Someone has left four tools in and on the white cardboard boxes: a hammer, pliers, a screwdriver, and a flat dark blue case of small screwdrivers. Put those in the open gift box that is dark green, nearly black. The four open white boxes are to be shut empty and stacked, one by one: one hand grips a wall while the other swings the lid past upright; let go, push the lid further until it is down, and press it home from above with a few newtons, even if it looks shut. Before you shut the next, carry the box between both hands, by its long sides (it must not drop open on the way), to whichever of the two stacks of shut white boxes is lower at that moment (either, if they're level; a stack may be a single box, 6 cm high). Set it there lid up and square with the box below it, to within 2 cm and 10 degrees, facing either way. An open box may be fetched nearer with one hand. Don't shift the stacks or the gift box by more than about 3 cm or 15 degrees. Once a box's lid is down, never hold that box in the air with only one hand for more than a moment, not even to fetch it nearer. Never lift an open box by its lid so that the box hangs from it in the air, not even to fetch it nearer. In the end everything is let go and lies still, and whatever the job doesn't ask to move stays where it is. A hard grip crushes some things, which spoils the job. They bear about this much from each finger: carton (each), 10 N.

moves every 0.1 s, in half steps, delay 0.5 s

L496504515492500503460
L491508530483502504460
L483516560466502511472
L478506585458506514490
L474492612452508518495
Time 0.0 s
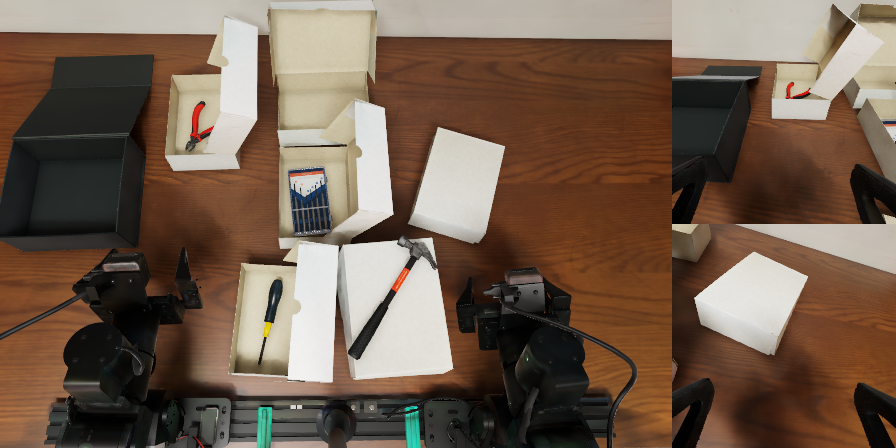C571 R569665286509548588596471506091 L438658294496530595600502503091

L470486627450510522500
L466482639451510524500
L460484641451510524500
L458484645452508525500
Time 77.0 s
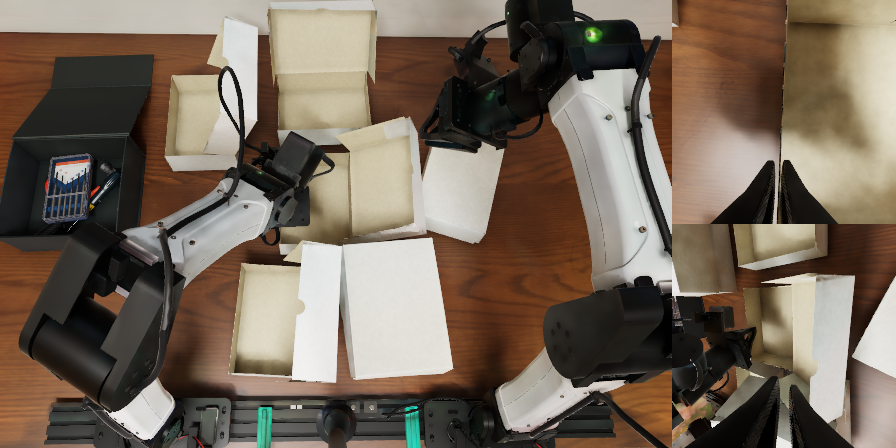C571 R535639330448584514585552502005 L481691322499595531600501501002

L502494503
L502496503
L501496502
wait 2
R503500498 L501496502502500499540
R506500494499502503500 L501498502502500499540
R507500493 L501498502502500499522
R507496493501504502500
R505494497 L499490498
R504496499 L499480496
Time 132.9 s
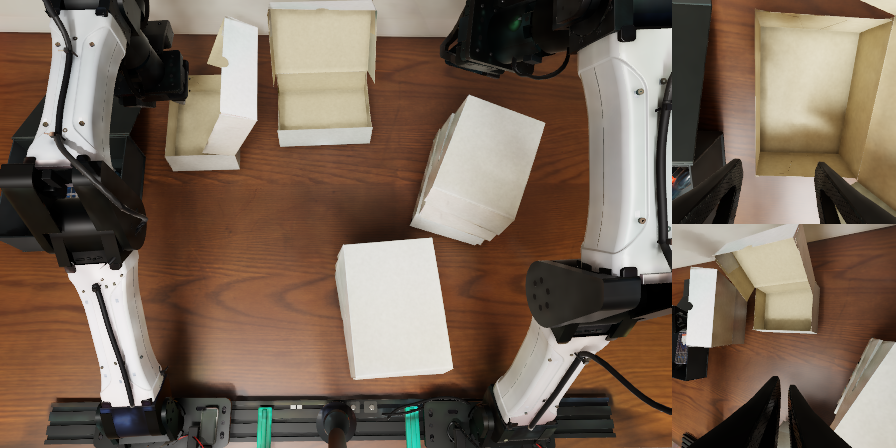C571 R538618349455579541589543515004 L432671362503599514600496505045

L486510497
L486510497
L486510497
L488510496
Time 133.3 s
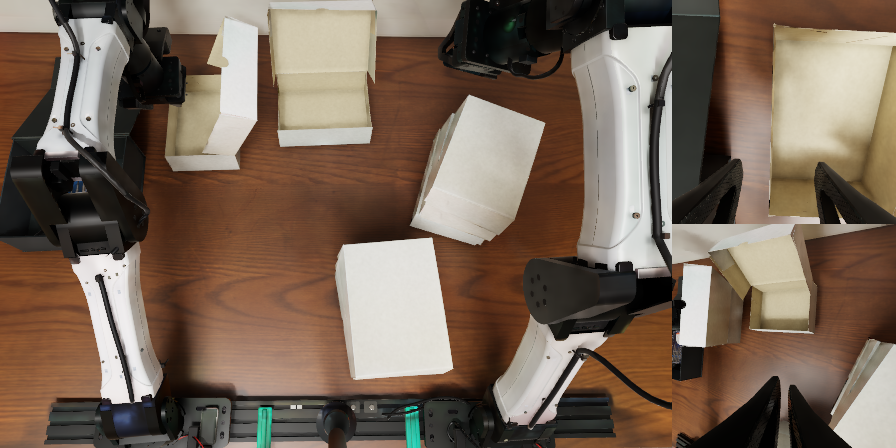C571 R538619349456580540590541516004 L429675365501599516600498505045

L491508497
L494504499
hold
hold
hold
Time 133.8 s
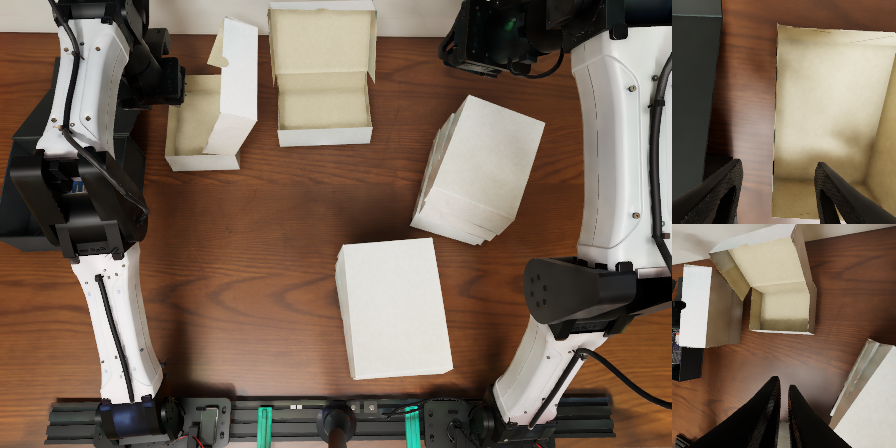C571 R538619350456580541590541516004 L428676365500599515600499505045

L499518503
L499536503
L498562501499502498500
L498570497
L498552497
L501534494
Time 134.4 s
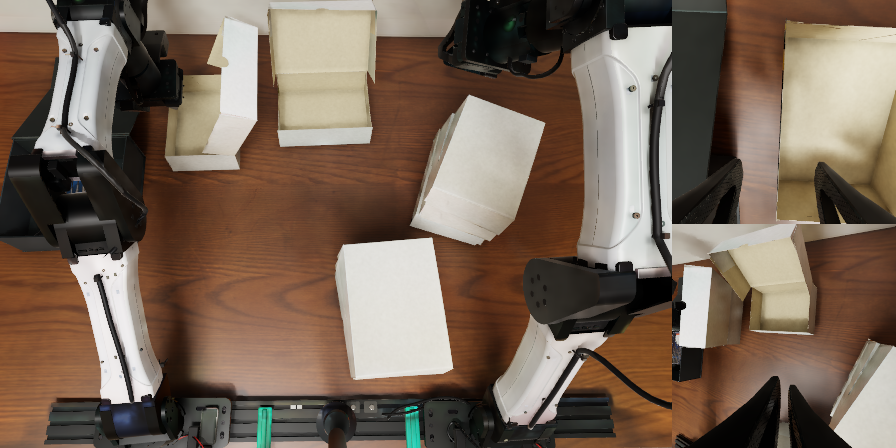C571 R538619350456580541590541516004 L427677366500599516600499505045

L503512501
L504504499
hold
hold
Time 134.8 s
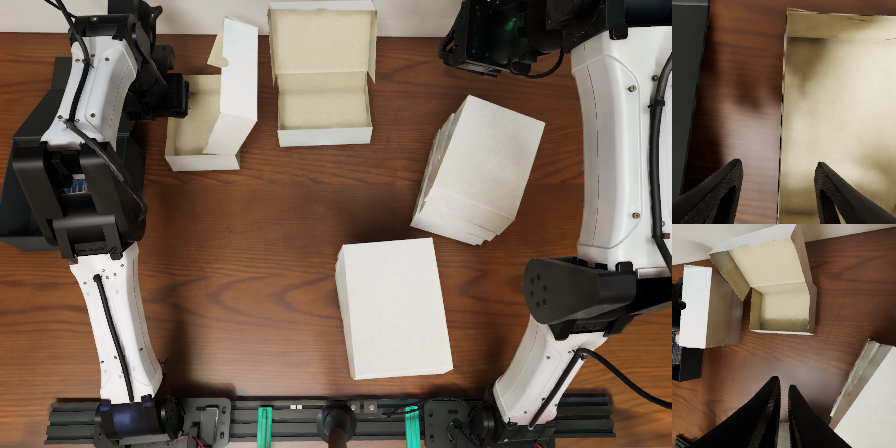C571 R538619350456580541590541516004 L427688366500599515600499505045

hold
hold
hold
hold
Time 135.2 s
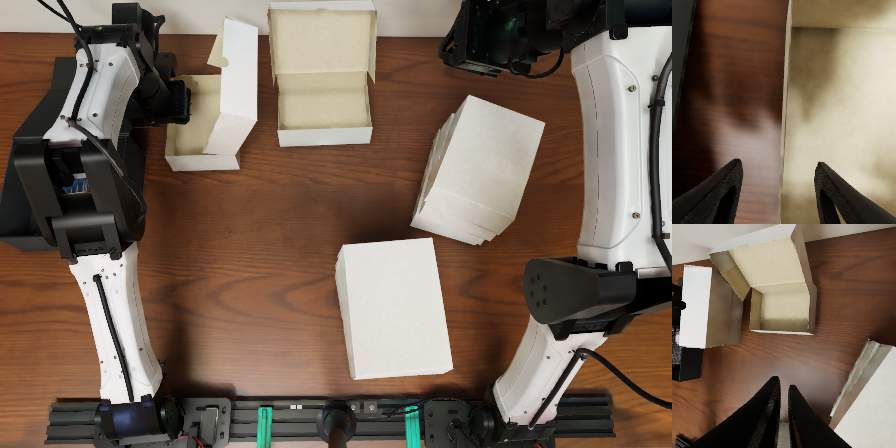C571 R538619350456580541590541516004 L426691366500599515600499505045

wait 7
L501498502500500500462
L500498500500500500462
L501498502500500500484
hold
hold
hold
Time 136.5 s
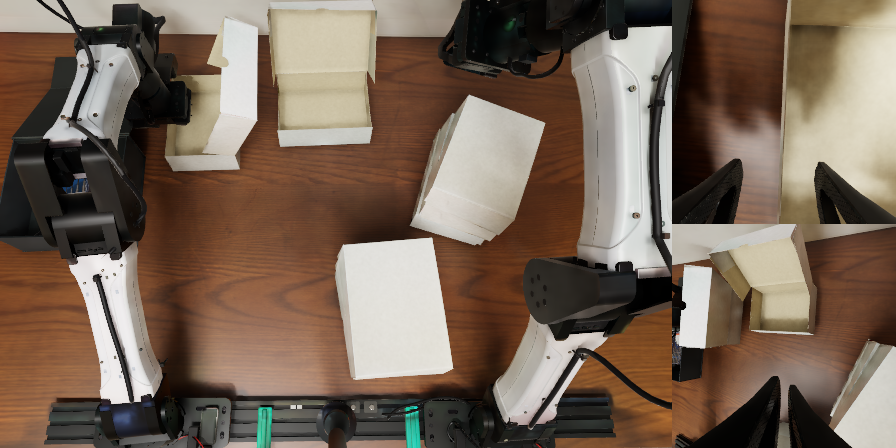C571 R538619350456580541590541516004 L427691366500599515600499504023

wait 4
L499496503
L499498503
hold
hold
hold
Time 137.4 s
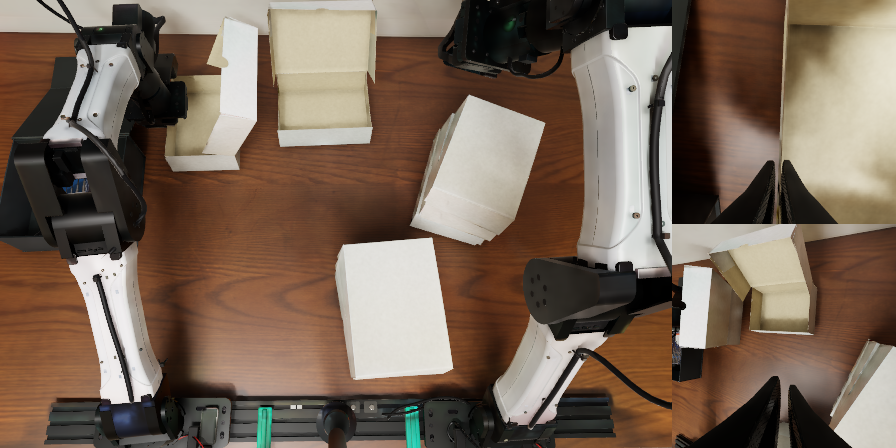C571 R538619350456580541590541516004 L427691366500599515600499504002

L499492503
L499486503
L501472494
L503464483
L506454455500498500500
L510440433503496501500
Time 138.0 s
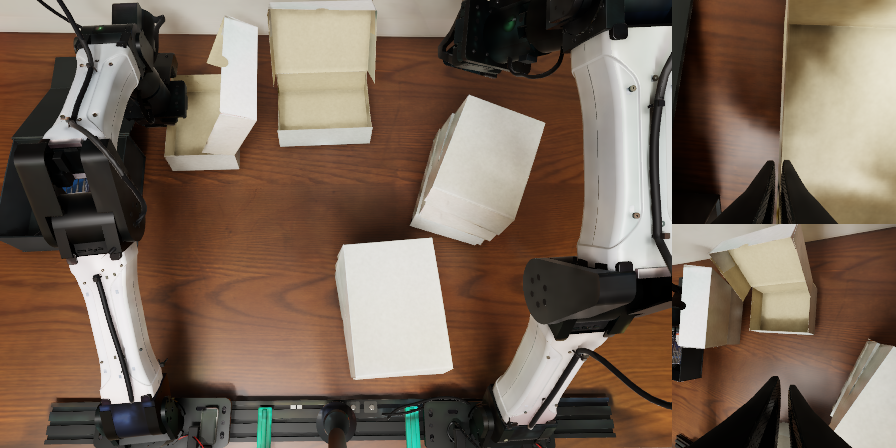C571 R538619350456580541590541516004 L427690366500599515600499504002

L513426412506492501500
L514420403508490502500
L522432396507490500500
L526448393504490499500
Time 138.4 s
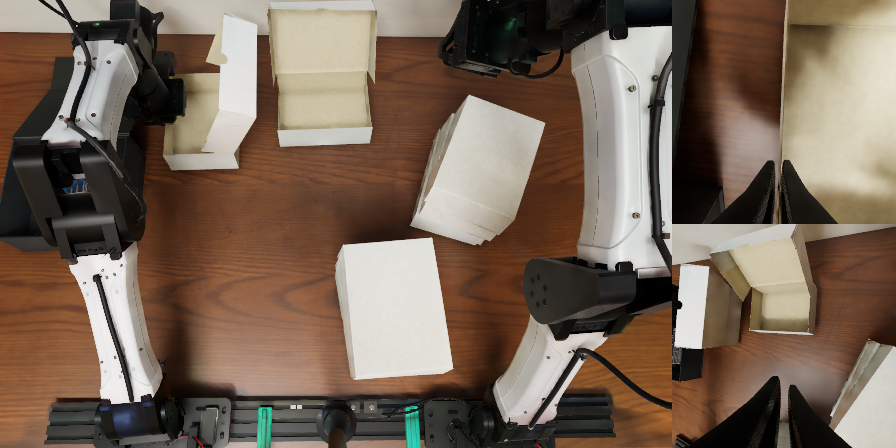C571 R538619350456580541590541516004 L427689363501599512600499505002

L545472402503490501500
L560492411503490501500
L578512423501490502500
L587526425501488502500
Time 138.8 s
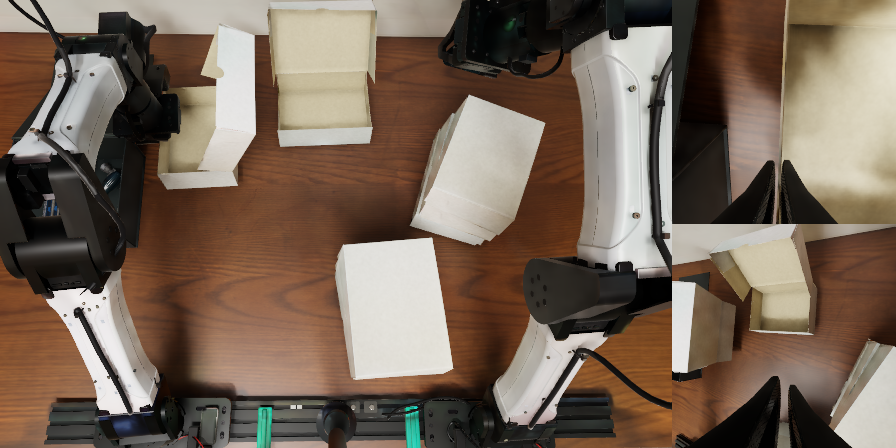C571 R538619350456580541590541516004 L428681350500599513600499508002

R482512498 L587532432501486502500
R463524499 L581532431501484502500
R427544492 L561530444502484503500
R400552488 L544530454502484503500
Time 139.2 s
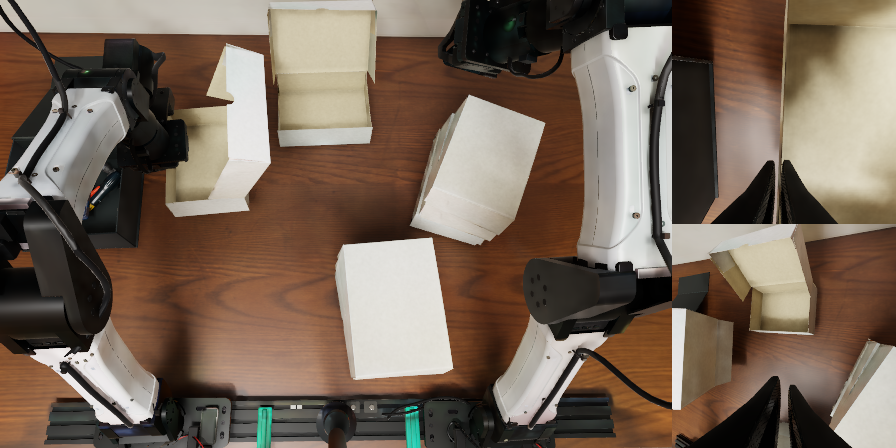C571 R538619350456580541590541516004 L436677336501599514599498510002

R390560483 L519526470502486503500
R393564485498506497500 L504524478502490503500
R423552489498510497500 L494520485502492503500
R449538493499512496500 L493520483501496504500
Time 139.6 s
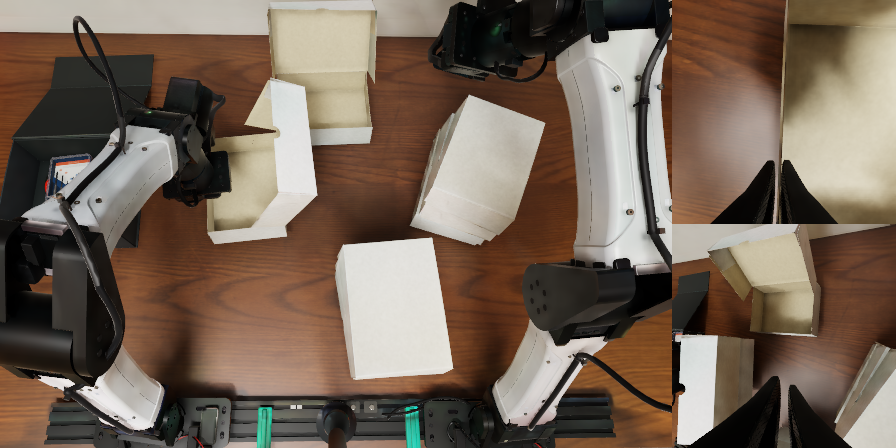C571 R534624351455580540589542517004 L452684326501599514599498512002

R483516500501512494500 L495514482
R502500503501510494500 L495510482
R511492505502508496500 L495510482
R508490504503506498500 L496508483
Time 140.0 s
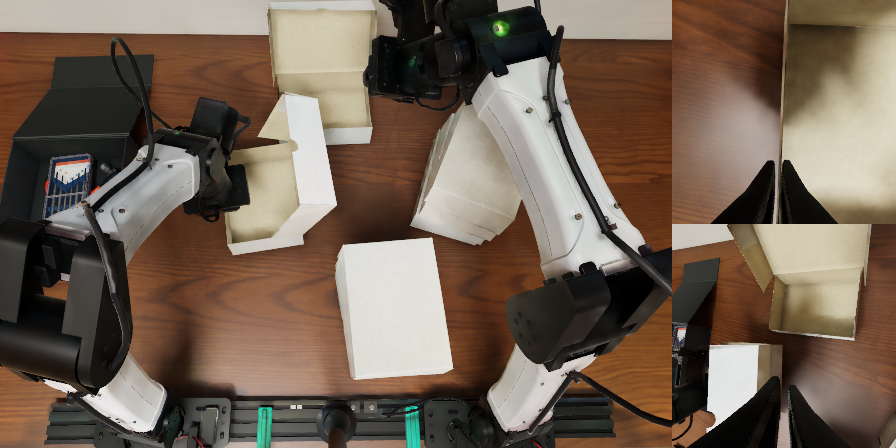C571 R510637349453579538588543521004 L456689323500599515598497517002

R508490504503504498500 L496508483
R508492504504504495500 L497504488
R507490503 L497498495
R504490502 L497494499
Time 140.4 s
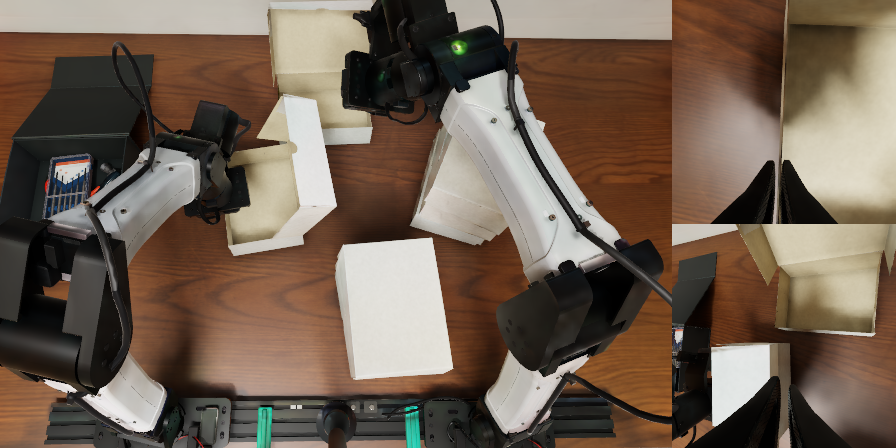C571 R507640348454580539589542517004 L456689323500599515598497518002

R500490500 L500492500
R499490498 L501494502
R497490499 L501496502
R497488499
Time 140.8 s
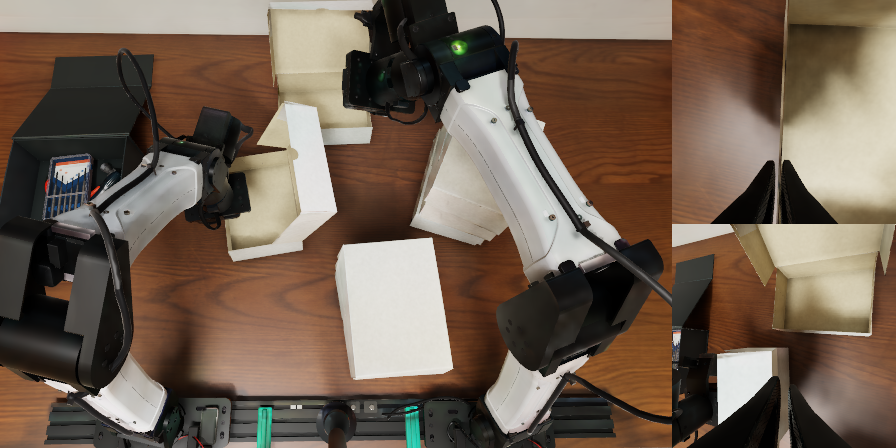C571 R508640349456580540590541516004 L456691321498599514598499518002

R497488499
R498492501
R500496500
hold
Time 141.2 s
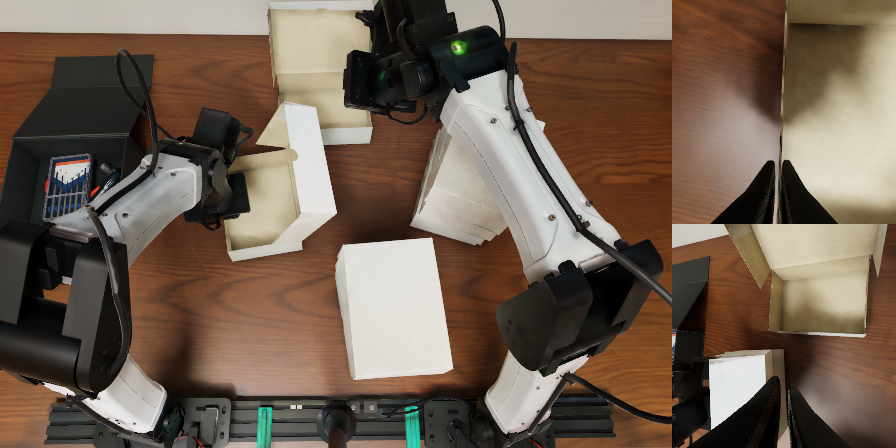C571 R509640349457581540590540516004 L456691321498599515598500518002

hold
R504520488496498505500
R507542478492496506500
R515590454482492510500
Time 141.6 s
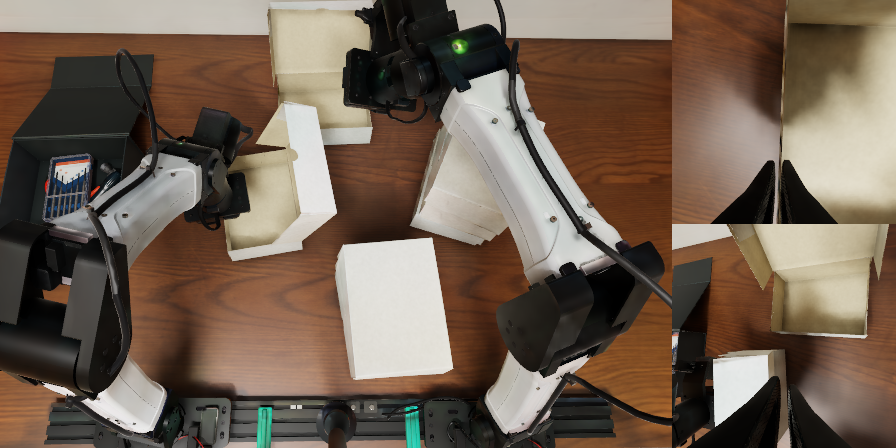C571 R508639349457580541590540516004 L456690321498599515598500518002

R517632436475488512500
R506634433472488512500
R487610439475488510500
R454554454484490508500
R433516461490492507500
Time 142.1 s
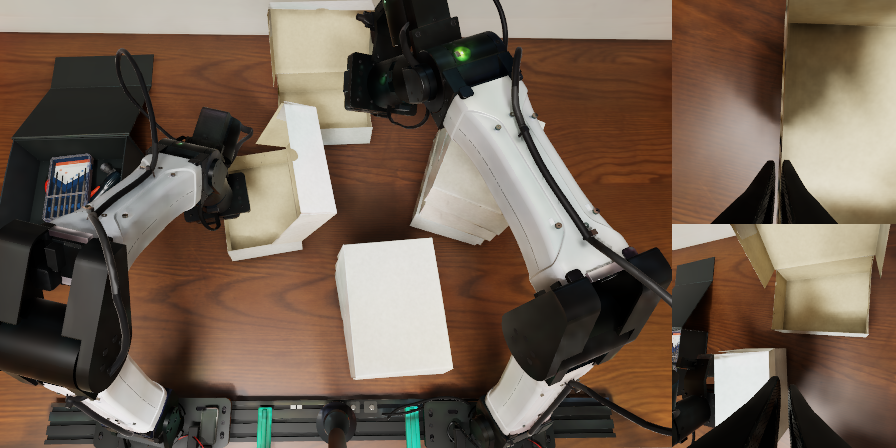C571 R508640347455579541589542517004 L456690321498599515598500518002

R417498467494494506500
R419490477496498505500
R427486492
R430494497
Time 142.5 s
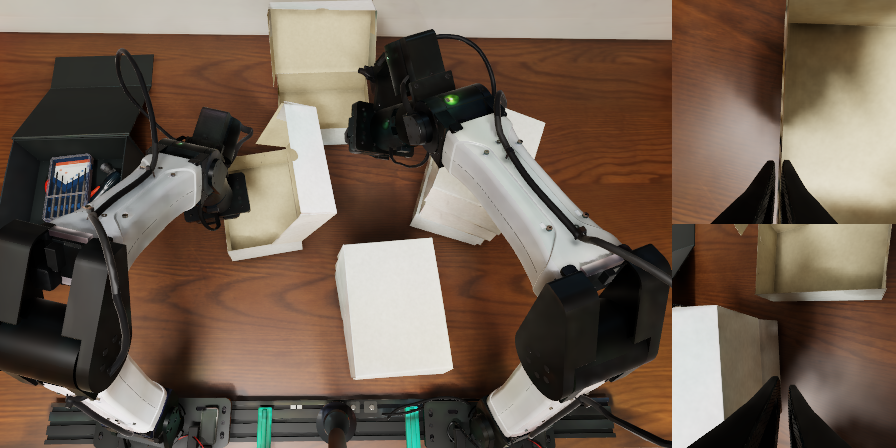C571 R509657339451581530587547516004 L456690321498599515598500518002

R443516495493506497500
R456536496491506494500
R479552502488506493500 L500500500500500500540
R494552506490506492500 L500500500500500500540
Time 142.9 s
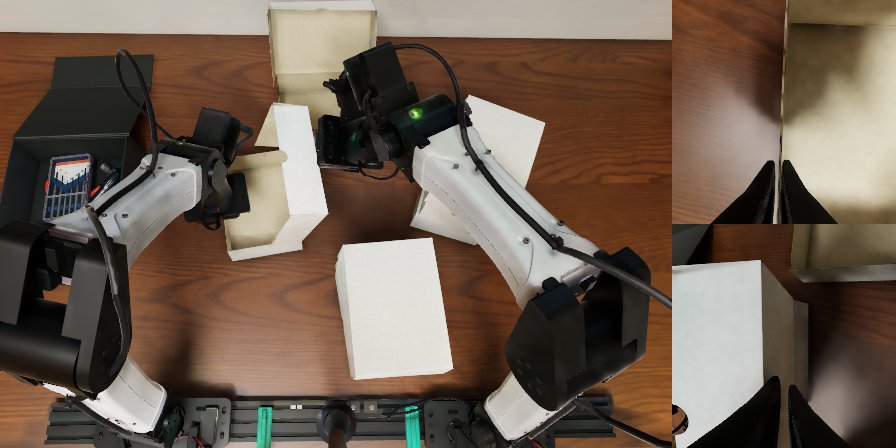C571 R495655332446580526584550519004 L456690321498599515598500518002

R500550507490504492500 L500492500501500497528
R500546507491502494500 L497484499501500494509
R500546507491502494500 L494452499503500483500
R499546506491502494500 L492426496504500473500
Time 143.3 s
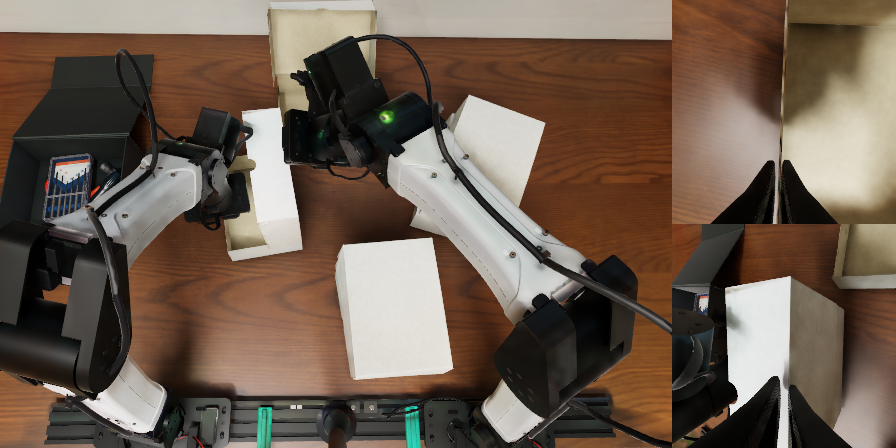C571 R485649330444578528583552520004 L456690321498599515598500518023

R501540504493502493500 L487424502507500471500
R504538502494502494500 L491430511510500472500
R508530502496502493500 L470454509520498477500
R507520500 L448470506530492477500
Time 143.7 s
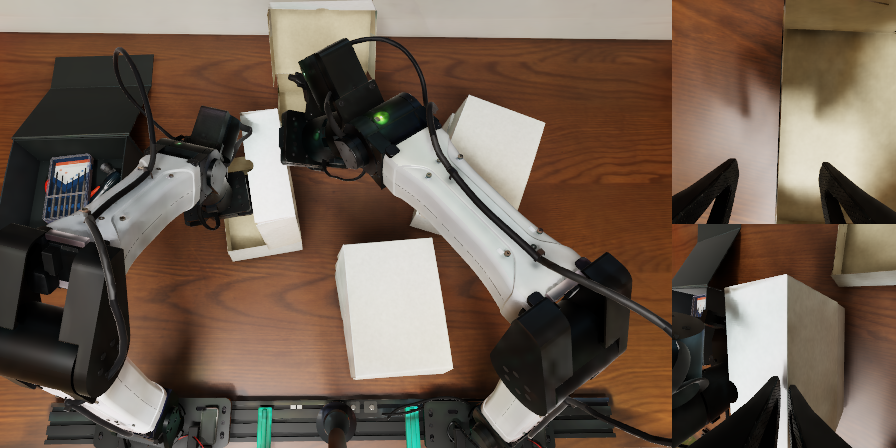C571 R485650331445578529583552519004 L456689321499599516598498518050

R498506494 L447490493543488474460
R489502491 L453508481545486470460
R469510487 L477518477548486468478
R451518480499498498500 L494522480549486465500
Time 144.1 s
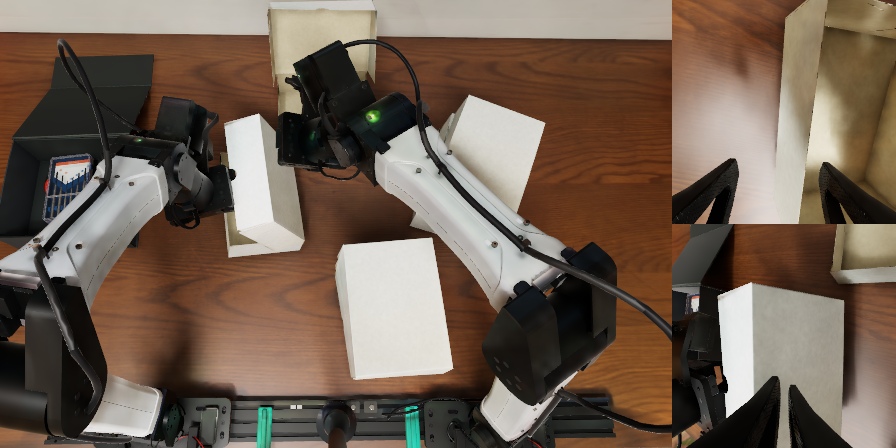C571 R484654332446580527584551517004 L454679320512597520597484519050

R435532476499498496500 L510542479534490468500
R431538477500498493500 L514562478519492470500
R435546479502500492500 L515578483503494479500
R438554484504500492500 L513592484490496485500
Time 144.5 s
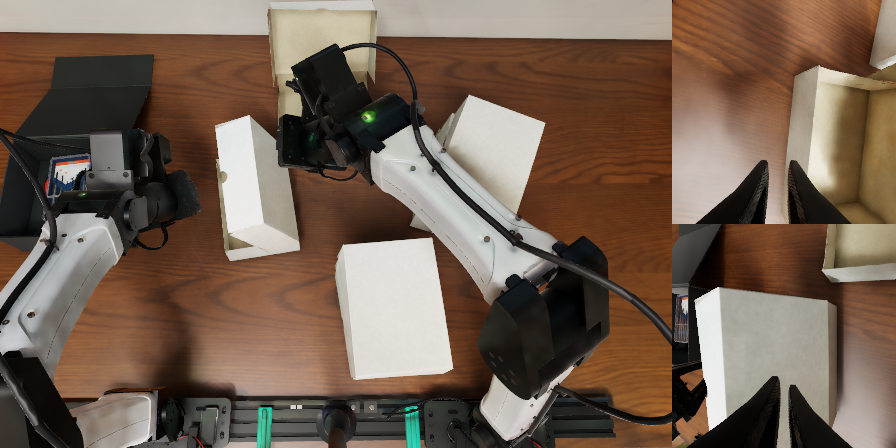C571 R484656332448581527586549516004 L443675322520581554591464520007

R452554494506502494500 L509580484483498490500
R469558497505502497500 L508558487486498493500
R488548501 L506534491491500494500
R499542498 L504526492492500496500
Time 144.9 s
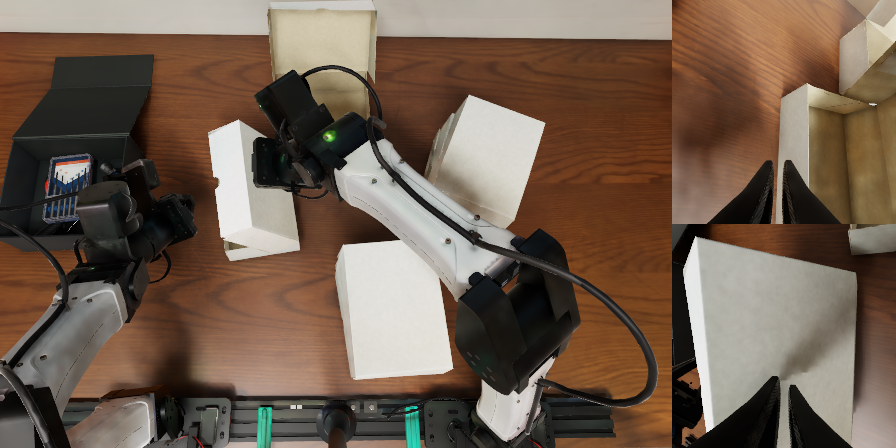C571 R474666325453586522588544517004 L445680321526562574585449512004

R501532497 L506526491491502497500
R498526497 L504524492491502497500
R498520497 L504522492492502498500
R498516497 L506520494493502497500
